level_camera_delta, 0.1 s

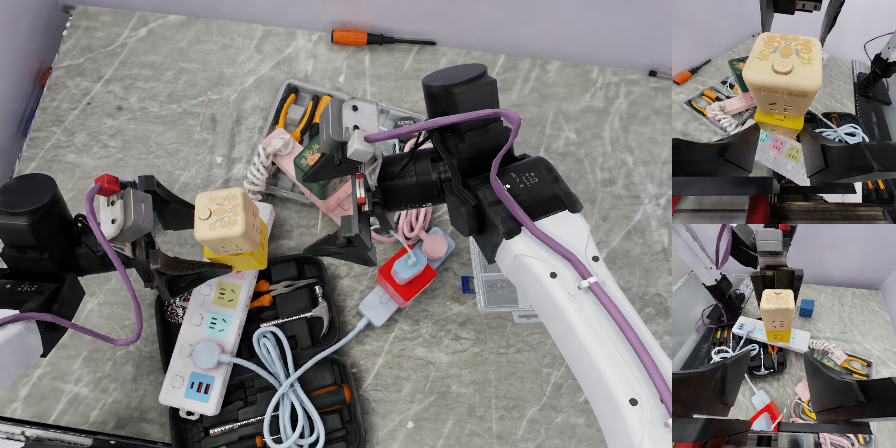R -28 542 188, -96 28 -6, -4 7 100, 83. L -146 618 173, 97 13 20, 21 -13 -97, 62. Camera 787, 0 95 30, 100 0 0

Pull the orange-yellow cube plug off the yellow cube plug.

R494481500502493510501 L500491504507494500483
